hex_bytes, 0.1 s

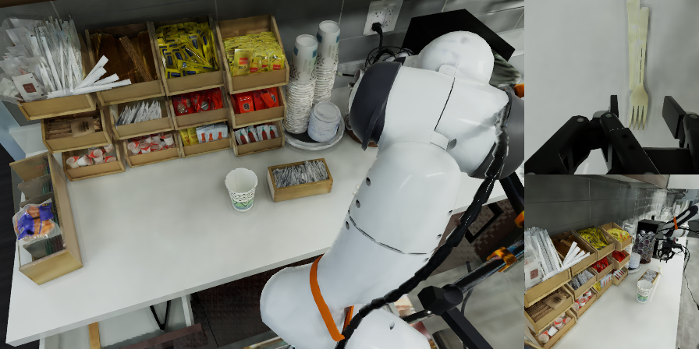R 383 829 681, -12 99 -6, -54 -1 84, 46. Camera 904, 0 79 61, 100 -1 0

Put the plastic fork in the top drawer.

7D98018128008008007B2
